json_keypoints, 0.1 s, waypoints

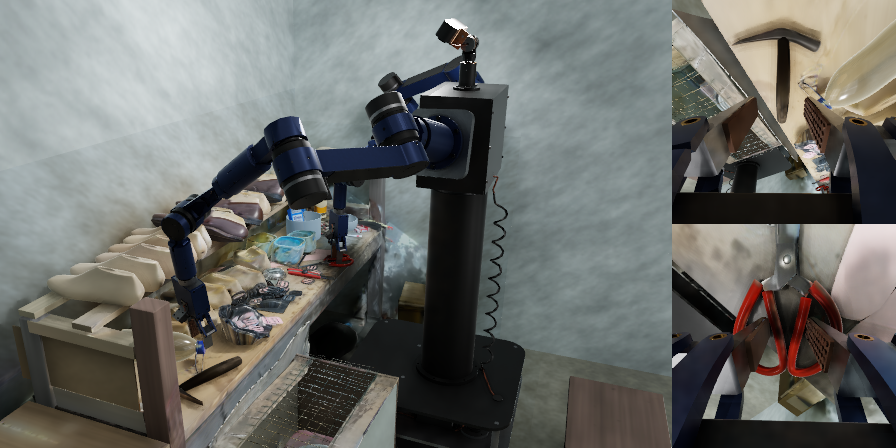R 437 -277 16, 4 4 -100, 72 -69 0, 37. L 447 574 140, 4 -23 -97, 92 -38 13, 49. Camera -350 1651 911, 36 -87 -34, -93 -38 0
{"right": {"points": [432.8, -281.1, 135.7, 416.5, -256.7, 15.8, 458.0, -296.4, 15.9]}, "left": {"points": [442.0, 601.7, 256.9, 478.8, 560.6, 144.9, 415.9, 586.6, 135.8]}}

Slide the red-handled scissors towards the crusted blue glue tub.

{"right": {"points": [428.3, -279.8, 149.3, 418.4, -261.8, 29.2, 448.5, -290.5, 29.7]}, "left": {"points": [438.8, 587.7, 259.2, 475.9, 546.3, 147.2, 411.6, 573.2, 138.0]}}
